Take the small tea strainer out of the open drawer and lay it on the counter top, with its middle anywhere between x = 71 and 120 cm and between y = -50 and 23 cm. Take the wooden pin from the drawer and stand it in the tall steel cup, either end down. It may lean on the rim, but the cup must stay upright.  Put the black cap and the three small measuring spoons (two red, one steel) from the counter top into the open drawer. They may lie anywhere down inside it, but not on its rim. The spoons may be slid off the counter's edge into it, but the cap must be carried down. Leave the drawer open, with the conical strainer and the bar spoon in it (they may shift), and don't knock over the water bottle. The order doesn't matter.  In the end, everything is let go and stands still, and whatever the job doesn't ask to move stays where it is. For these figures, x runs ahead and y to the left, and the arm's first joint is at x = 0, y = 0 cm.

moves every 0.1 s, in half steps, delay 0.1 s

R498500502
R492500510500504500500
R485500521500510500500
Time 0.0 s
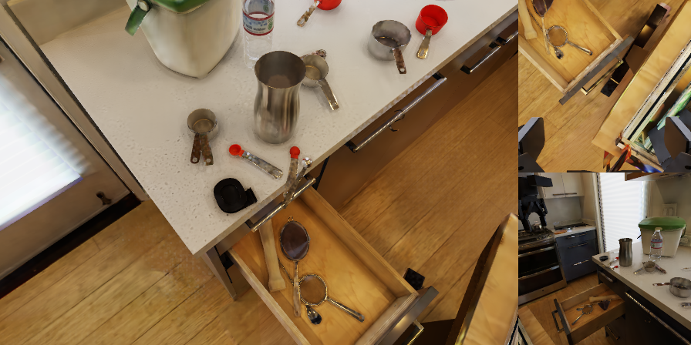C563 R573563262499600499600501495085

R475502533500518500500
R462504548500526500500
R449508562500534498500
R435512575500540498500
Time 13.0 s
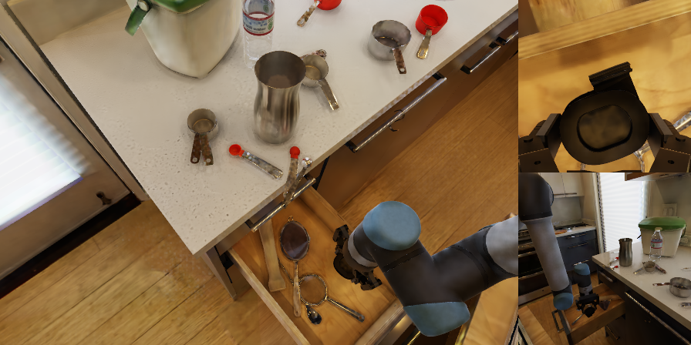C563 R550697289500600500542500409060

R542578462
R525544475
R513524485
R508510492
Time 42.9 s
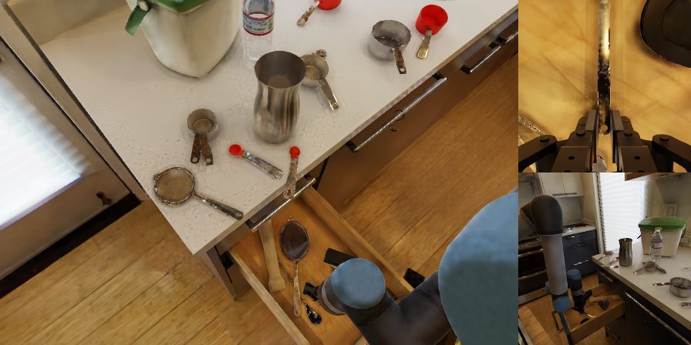C563 R538710271500600500594500465014

R496416508500498500508
R495382512500496500500
R491354518500494500500
R489336522500492500500
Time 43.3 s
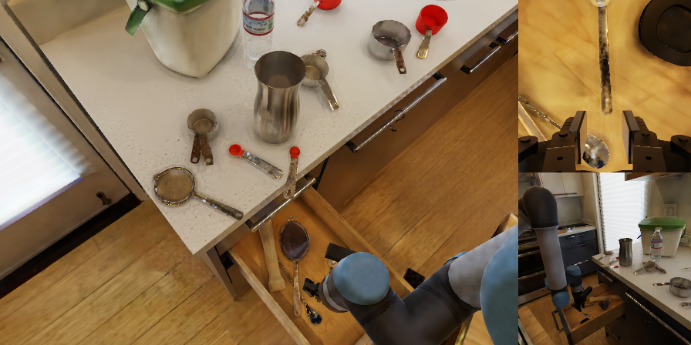C563 R537701272500600500594500466027

R489326524500492500500
R487320527500490500500
R487316527500490500500
R491360518500492500500
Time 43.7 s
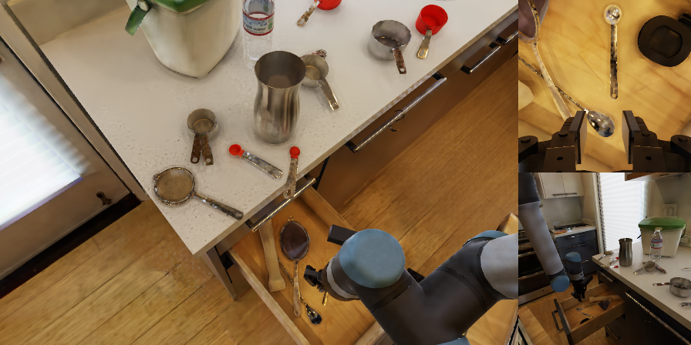C563 R535681275500600500595500469027

R491360518500492500500
R489358522500492500500
R483346531500492500500
R470338547500492500500
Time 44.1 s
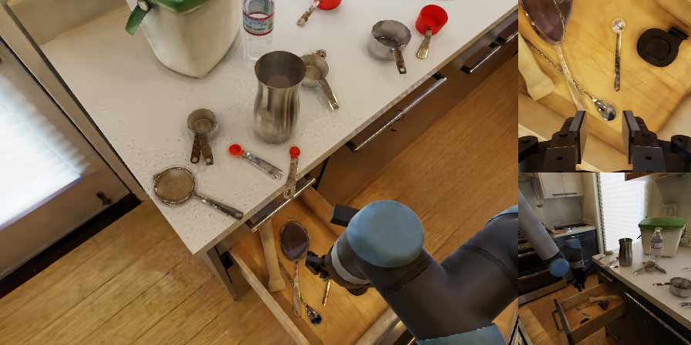C563 R534663278500600500596500472027

R461338562500490500500
R445346580500490500500
R434358595500490500500
R445394576500492500500
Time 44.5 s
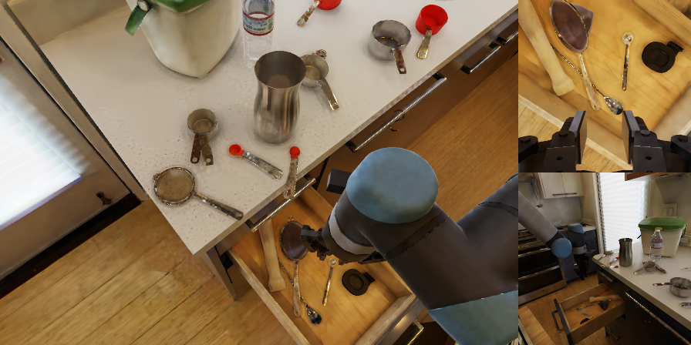C563 R529644285500600500597500476027

R437404585500492500500
R430410591500492500500
R424412597500492500500
R420414599500492500500
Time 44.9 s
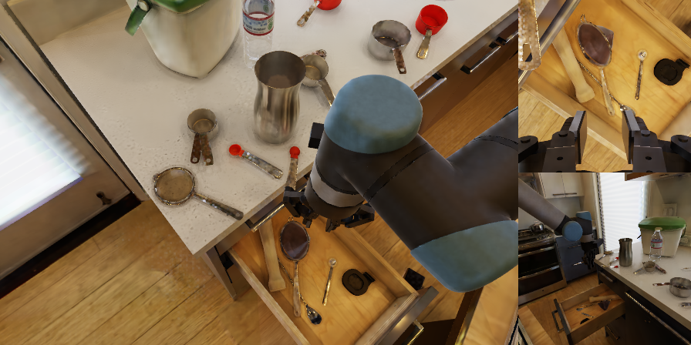C563 R522631296500600500598500479027

R439438575500494500500
R458460550
R475480527
R487494513
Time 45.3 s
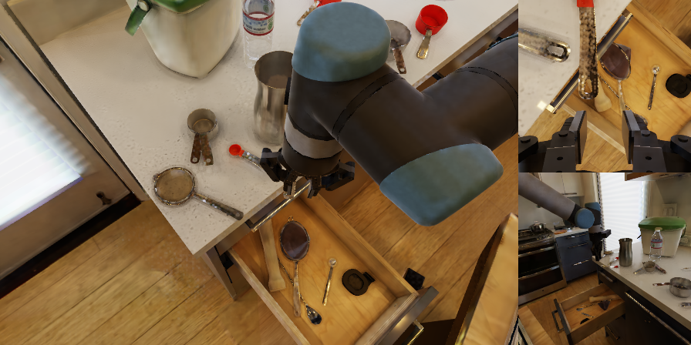C563 R515622306500600500598500481027

R492500504
R496504500
R498504498
R500504498
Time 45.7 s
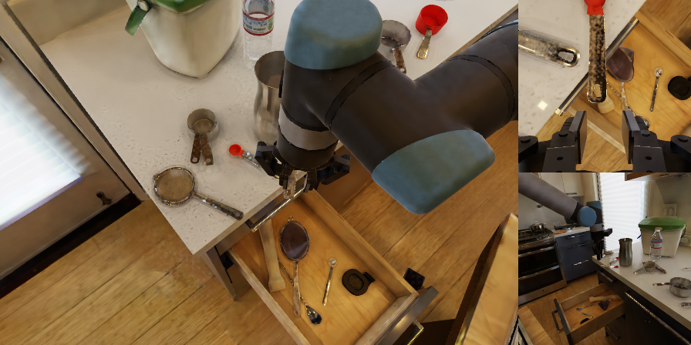C563 R513621307500600500598500482027

R502504498
hold
R500514502
R494538510
R491550514
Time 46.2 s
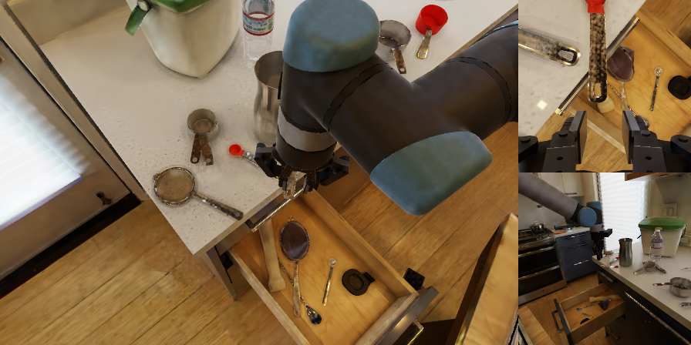C563 R513622307500600500598500482027

R491544512
R492530510
R494516506
R496506504
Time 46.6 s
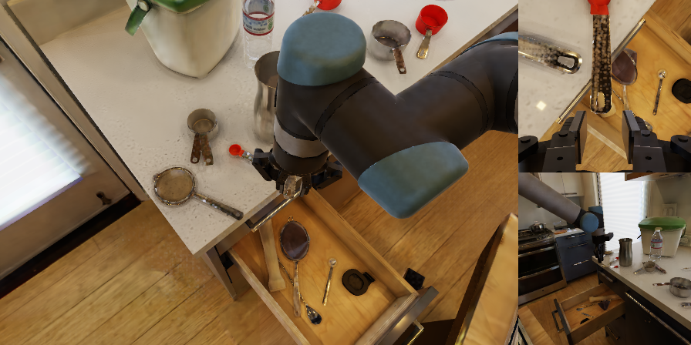C563 R512628308500600499598500482027

R498500504
hold
R500496502
R500496500
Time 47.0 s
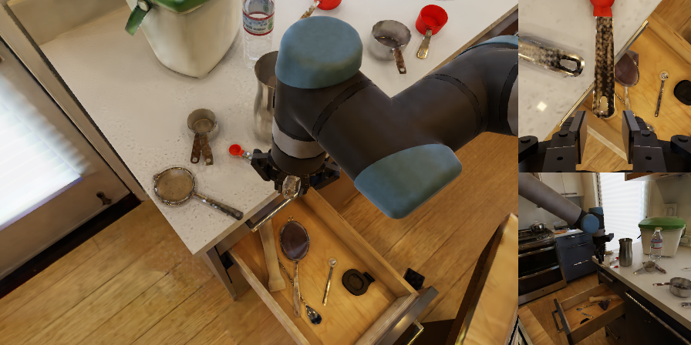C563 R512628309500600500598500482027

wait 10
R500506500
R500512500
R500516500
R500522500500502500500
R500524500
R500524500
R500522500
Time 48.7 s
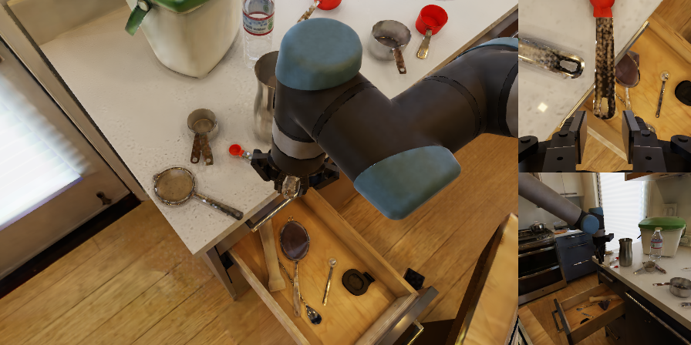C563 R512629309500600500598500482027

R500522500
R500520500
R500520498
R500520498
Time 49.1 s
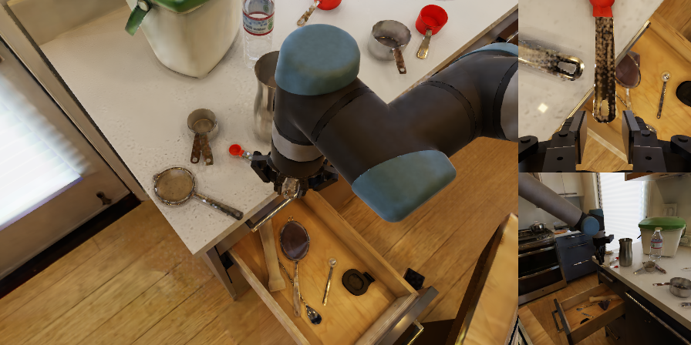C563 R512631309500600500598500481027

R500518498
R500518500
R500518500
R500518500
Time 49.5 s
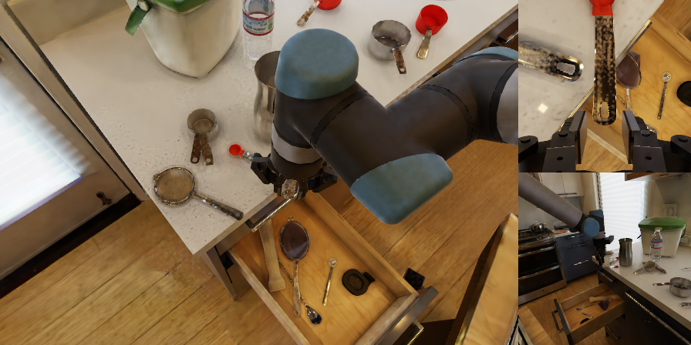C563 R511632309500600500598500481027

R500516500
R500516498
R500516498
R500518498
